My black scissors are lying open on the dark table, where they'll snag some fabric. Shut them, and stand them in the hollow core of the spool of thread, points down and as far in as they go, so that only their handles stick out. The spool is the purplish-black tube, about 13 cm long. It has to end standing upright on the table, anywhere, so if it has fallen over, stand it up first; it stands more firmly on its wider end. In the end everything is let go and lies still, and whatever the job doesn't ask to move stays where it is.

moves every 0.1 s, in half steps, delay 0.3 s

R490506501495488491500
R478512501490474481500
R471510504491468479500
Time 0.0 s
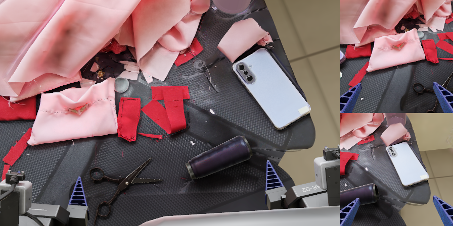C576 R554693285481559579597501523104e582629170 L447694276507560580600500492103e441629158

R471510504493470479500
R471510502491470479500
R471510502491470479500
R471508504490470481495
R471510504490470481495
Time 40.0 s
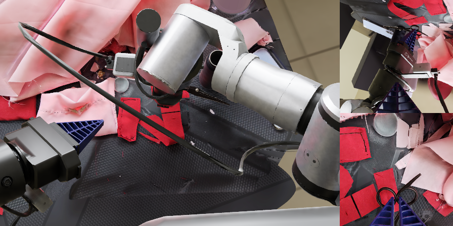C576 R497722326487598512513490599009e550628279 L473677295568557546429535562000e384592235

R499420496505504509492
R493406495507500511492
R489408491506500513492
R496412497512504520492
R498414502515506526492
R505422505516506528492
R505426507518506531492
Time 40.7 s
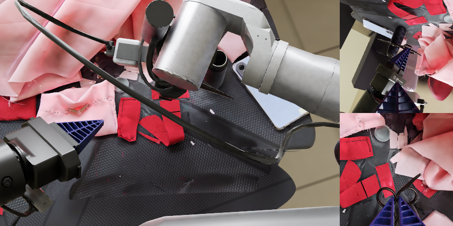C576 R498705326481597517517486598009e562624282 L473677295568557546429535562000e384592235

R512432504518508531492
R512432502518508533492
R516438502518506533492e571518449
R518442502518508531492e564520444
R520450501518508531492
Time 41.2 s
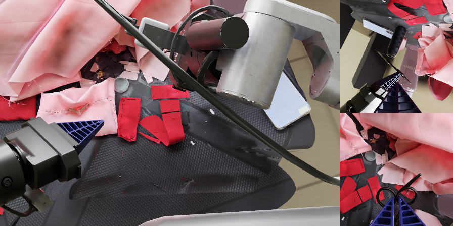C576 R500682329457583536530476592009e585623276 L473677295568557546429535562000e384592235

R520454501518508531492
R522462501516510530492
R522466501516508532492
R524474499516508532492
R528482500516510530492
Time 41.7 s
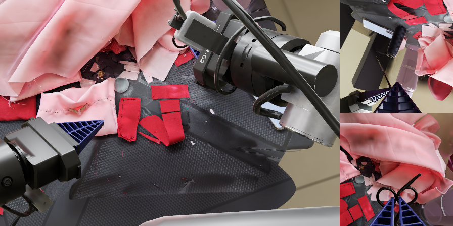C576 R505669331441563551543470585009e601627263 L473677295568557546429535562000e384592235

R527484497516510530492
R527486497516510530492
R529490498516510530492
R531494498514510530492
R521500497508506517492
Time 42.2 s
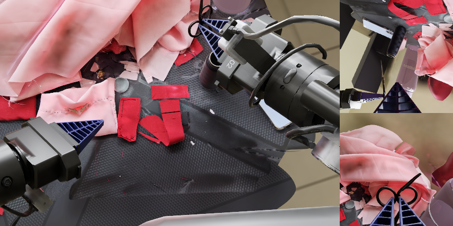C576 R511660332431531566559471575009e609634243 L473677295568557546429535562000e384592235

R518502498508506515492
R518496498512506520492
R521506497508506517492
R512502500505504511492
R508504501505504509492
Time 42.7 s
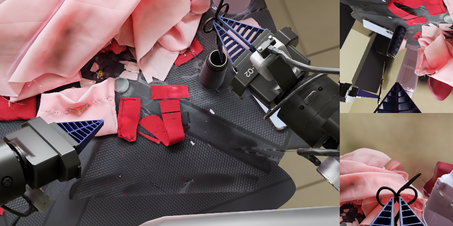C576 R517657332432507573569476568009e607640229 L473677295568557546429535562000e384592235

R508504501507504511492
R512510502506504513492
R512510504508504513492
R508510503507504511492
R504508501501502506492
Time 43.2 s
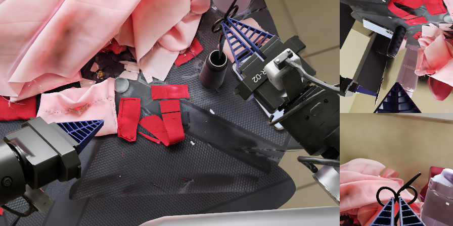C576 R520657332434496575574480564009e604643224 L473677295568557546429535562000e384592235

R500504498
hold
hold
hold
hold
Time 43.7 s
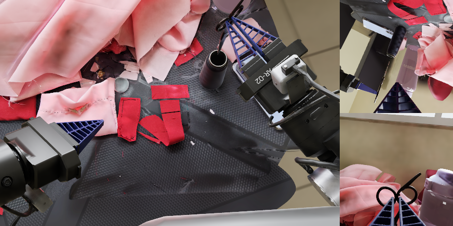C576 R521659333436488576577482562009e601645223 L473677295568557546429535562000e384592235

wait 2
R498522498
R496542497
R496564497
R494570497
R496558497
R498556500
R498560500
R496562499
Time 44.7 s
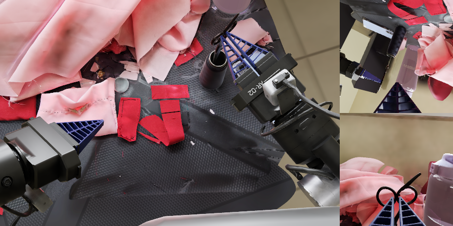C576 R520671331436488576577484562009e596648224 L473677295568557546429535562000e384592235

R498536500
R500528500
R500530502
R498532502
R498524502
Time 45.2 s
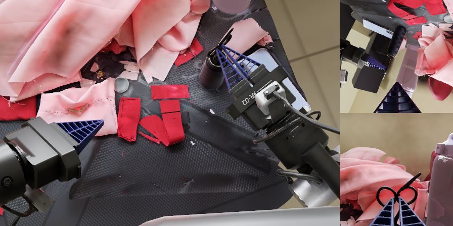C576 R520683331436488576577484562009e591651227 L473677295568557546429535562000e384592235

R498520500
R498516500
R498514500
R498512502
R500512502
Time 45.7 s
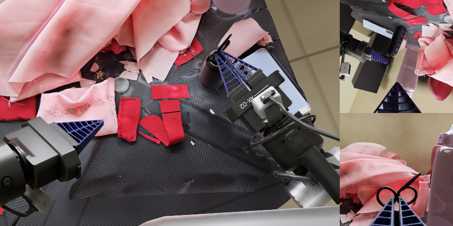C576 R520689331436488576577483562009e588652229 L473677295568557546429535562000e384592235

R498512502
R498508500
R498504500
hold
hold
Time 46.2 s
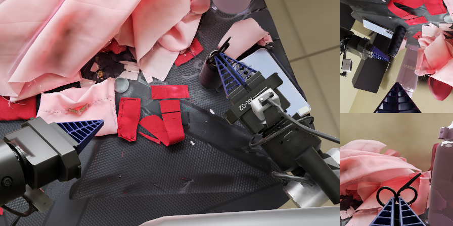C576 R520692331436488576577483562009e586653231 L473677295568557546429535562000e384592235

hold
R498502500
R498504500
R500504500500500500514
R500504500500500500510
R500504500500500500506
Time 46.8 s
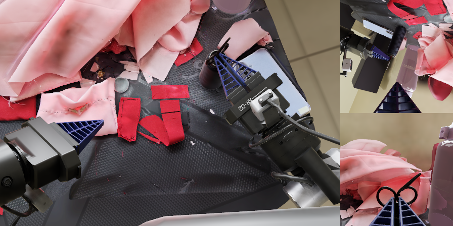C576 R520692331436488576577483562009e586653231 L473677295568557546429535562000e384592235

hold
hold
hold
R509500489
R517498478
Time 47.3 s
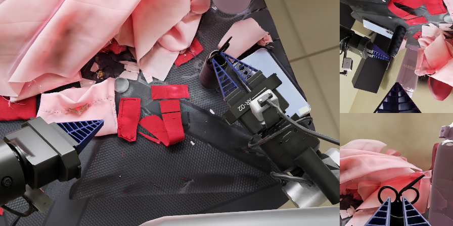C576 R520693331436487576577483562018e586653232 L473677295568557546429535562000e384592235

R533494462500500498511
R538488459500500498511
R533490466500500500507
R524488473500500502531
R523488479500502500531
R520488483500502500517
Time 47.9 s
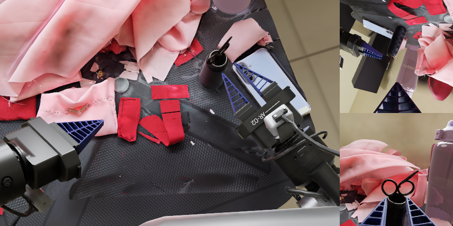C576 R526692324436488576576483562028e592651225 L473677295568557546429535562000e384592235

R516490484
R514492488
R511494491
R511494493
R511496491
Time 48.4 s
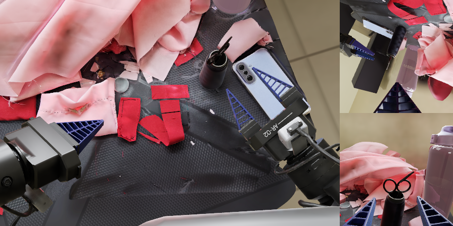C576 R530689318436488576577483562059e596648220 L473677295568557546429535562000e384592235

R511496491
R511494493
R508496497
R506498499
hold
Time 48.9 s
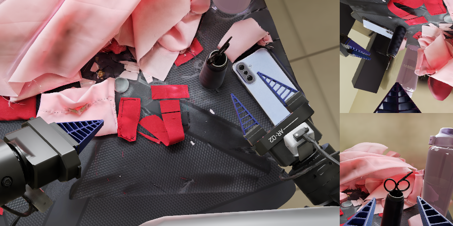C576 R532688316436488576577483562059e598647218 L473677295568557546429535562000e384592235

hold
hold
hold
hold
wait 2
L511524506493488507500
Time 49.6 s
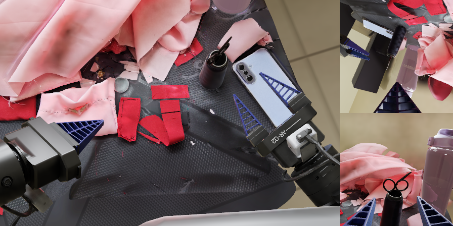C576 R533688316436488576577483562059e599647217 L473677295568557546429535562000e385592237

L521546509484476516500
L533564506477470521500e552512610
L529580506474466529500e569522622
L528590500472466533500e585532624
L529586498472468533500e596538617
L532570500476472527500e596538595
L533552510483474520500
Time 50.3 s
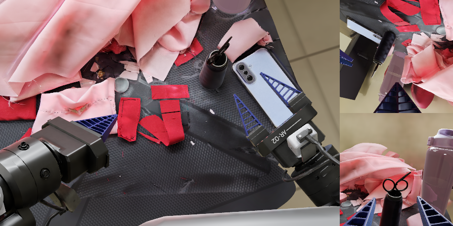C576 R533688316436488576577483562059e599647217 L478686298553568551416534541000e393596251

L530548514484474518500
L530548516484474516500
L530550518486472516500
L530550516485472518500
L526548518486476516500
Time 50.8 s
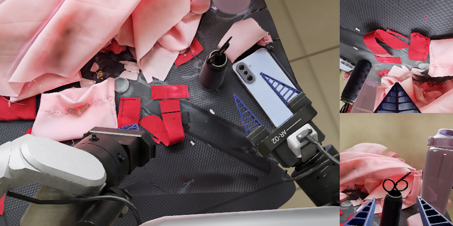C576 R533688316436488576577483562059e599647217 L485704299522587544402519510000e417605273

L520540519490480513500e575512514
L510532515493484509500e559506510
L504526515495490505500
L498524514497494504500
L499520508497496504500
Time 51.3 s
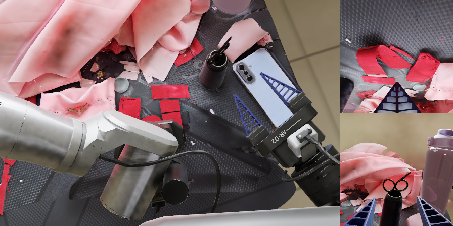C576 R533688316436488576577483562059e599647217 L491716301501594535401506487000e438612279

L499518504
L501514504498498502500
L500512502
L502510502
L500510502500498502500e514498502
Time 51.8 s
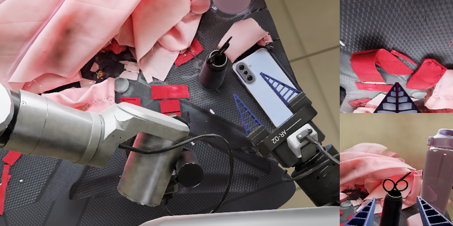C576 R533688316436488576577483562059e599647217 L491722304496595531402502481000e444614279

L500510502e516498502
L501506504500498500500
L500504502
hold
hold
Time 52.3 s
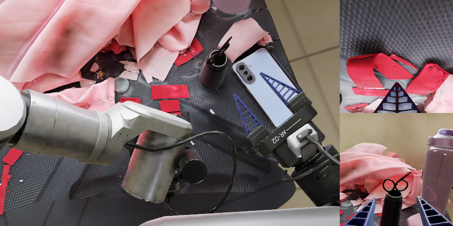C576 R533688316436488576577483562059e599647217 L491724304494595531402500480000e446615279

hold
L503504496
L505506493
L505506493
L503506494
L503506494
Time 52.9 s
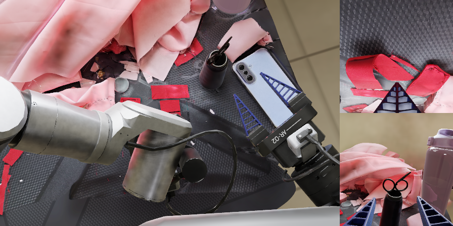C576 R533688316436488576577483562059e599647217 L491725304494595530402501479000e446615279

L501504496
L500506500
L498508502
L500510502
L500510502
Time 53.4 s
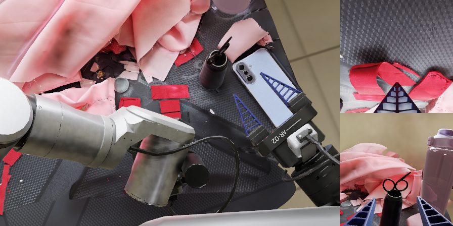C576 R533688316436488576577483562059e599647217 L492726303494595530402501479000e447617278

L500508502
L497506504
L499506504
L500508502
L500508500
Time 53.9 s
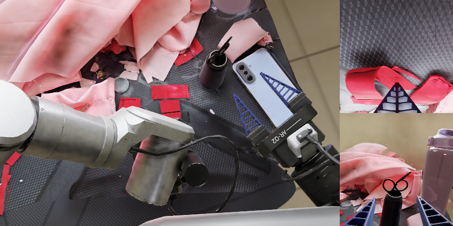C576 R533688316436488576577483562059e599647217 L492729303494595530402501479000e448618278

L500500500
L500500500
L500498500
hold
hold
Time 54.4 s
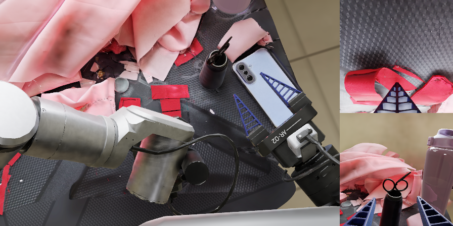C576 R533688316436488576577483562059e599647217 L492729304494595531402501479000e448619277

L500500502
L499500504
L501500508
L502500512
L501500510
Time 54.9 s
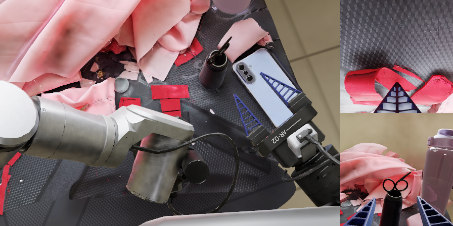C576 R533688316436488576577483562059e599647217 L492729304494595530402501479000e448618278

L501500508
L503500508
L503498508
L503498508
L503500510
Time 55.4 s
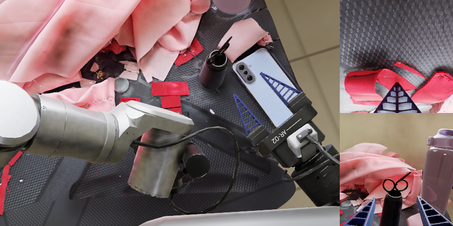C576 R533688316436488576577483562059e599647217 L492729306494595530402501479000e449618278

L501500508
L501500504
hold
hold
L500500500
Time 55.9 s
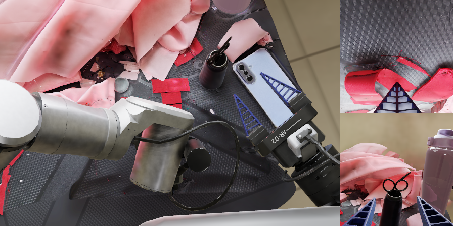C576 R533688316436488576577483562059e599647217 L493729308494595530402501479000e449618278

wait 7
L499500504
L501500508
L501500510
L503500510
L503500510
L501500506
hold
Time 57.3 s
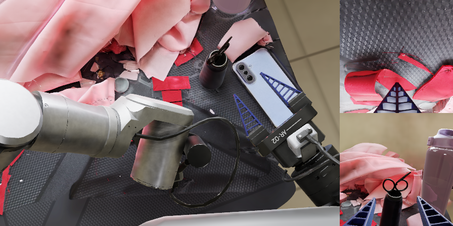C576 R533688316436488576577483562059e599647217 L493729309494595530402501479000e450618278

hold
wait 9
L499476496
L497452494
L486432486506498501500
L473426474512494502500
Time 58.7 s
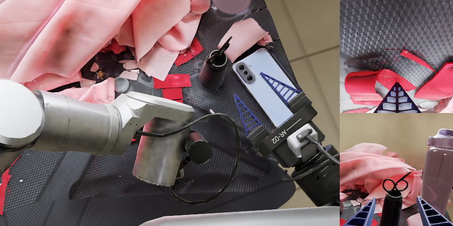C576 R533688316436488576577483562059e599647217 L493729310494595530402501479000e450618278

L457424460518492504500
L446420453521492507500
L443418446521492507500
L442418448523490507500e457512488
L468454468514496504500e467524488
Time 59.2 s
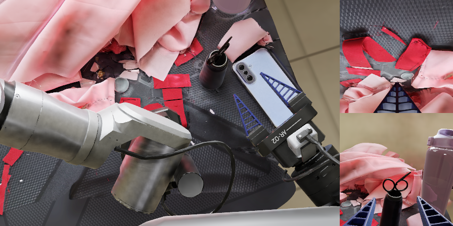C576 R533688316436488576577483562059e599647217 L486713306490592538404501473000e443609281

L494492481
hold
hold
hold
L517512522495500489500
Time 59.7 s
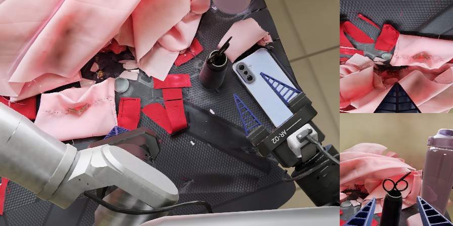C576 R533688316436488576577483562059e599647217 L476698296483585550405500468000e435609279

L535526543491502479500
L527522542492500481500e465508487
L527522542492500481500e470514486
L536528545491500477500
L525522542494500483500
L525524542492500483500
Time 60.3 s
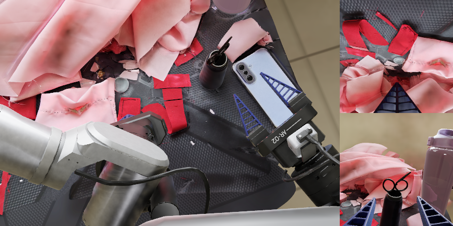C576 R533688316436488576577483562059e599647217 L482703303495589545405511469000e431609278

L534528549491502477500
L525520544494500481500
L523524539492500481500e513488508
L532530545489502476500e523486511
L519522543494502485500
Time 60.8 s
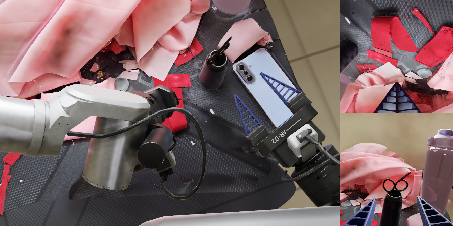C576 R533688316436488576577483562059e599647217 L491709314514591538408526470000e428610277

L512526530497500492500
L516534518497500494500
L510534515499500496500e533506506
L505520511e527494510
L501516508500502500500
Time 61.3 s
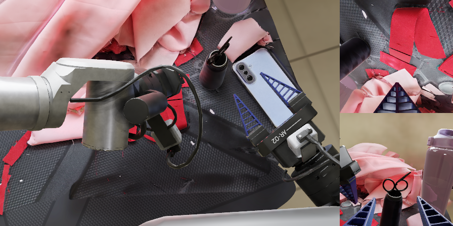C576 R533688316436488576577483562059e599647217 L498716323528591532413538469000e432610278

L505518507498500498500
L503518504
L502514502500500498500
L502514500
L502512502e516498504
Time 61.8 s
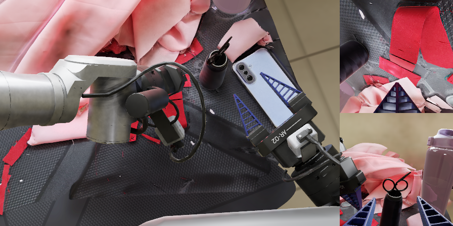C576 R533688316436488576577483562059e599647217 L499721325530590531414540468000e437611279

L504510503498500498500e518496504
L501508504
L501510504
L502508500
hold
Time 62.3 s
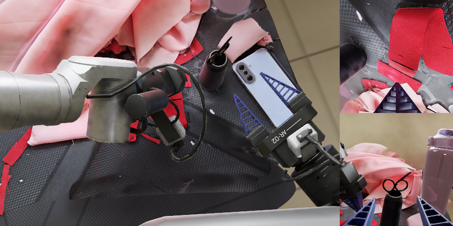C576 R533688316436488576577483562059e599647217 L500724326531590531415541468000e439613279

hold
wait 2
L504502501
L506506501
L506506503
L505508505
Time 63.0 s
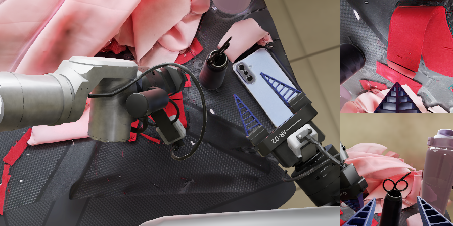C576 R533688316436488576577483562059e599647217 L500725326531590531415541468000e440613279

L504504503
L502506502
L502508502
L502506502
L502506502
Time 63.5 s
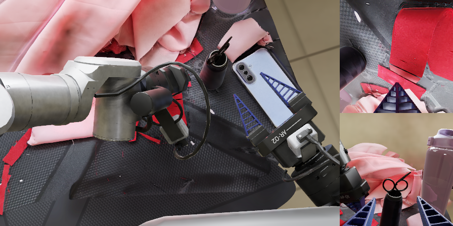C576 R533688316436488576577483562059e599647217 L502727327532590530415541468000e443615279

L502506502
L502506502
L501506504
L502508502
L500500500
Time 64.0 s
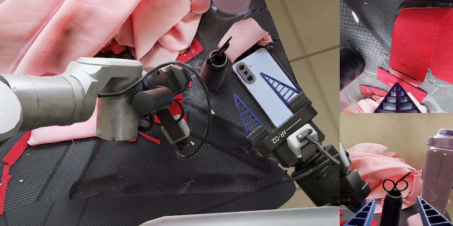C576 R533688316436488576577483562059e599647217 L502729327532590531415541468000e444616278

L500500500
L500498500
hold
hold
L498498498
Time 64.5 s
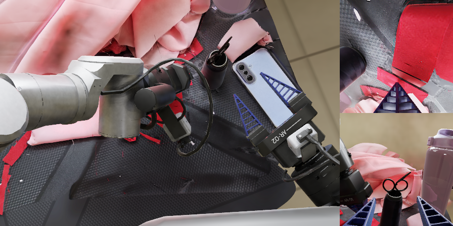C576 R533688316436488576577483562059e599647217 L503729328532590531415541468000e446616279

L499498496
L499500492
L501504490
L501504490
L501502490
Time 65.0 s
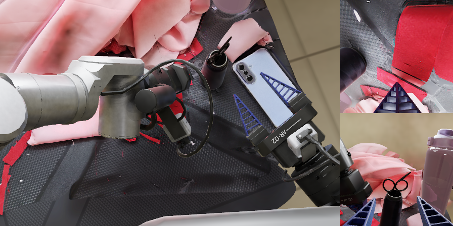C576 R533688316436488576577483562059e599647217 L503728328531590531414541468000e445616279

L500502488
L500502488
L499502492
L499502496
L498504498
